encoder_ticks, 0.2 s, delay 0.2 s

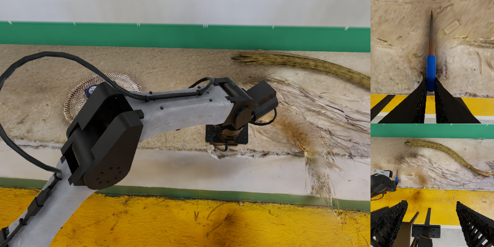R joints -13 76 100 -84 -7 -12, 276 -358 320, 49 2 -87, 1 -100 -1, 94. L joints -54 141 117 -56 -17 -54, 343 -70 15, 34 3 -94, 1 -100 -3, 14. Camera -46 -13 622, 58 7 -81, 7 -100 -3
1898,2918,3181,1090,1967,1916,94,1431,3651,3381,1415,1853,1439,14

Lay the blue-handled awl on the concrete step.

1898,2918,3181,1090,1967,1916,94,1430,3652,3380,1427,1859,1443,9
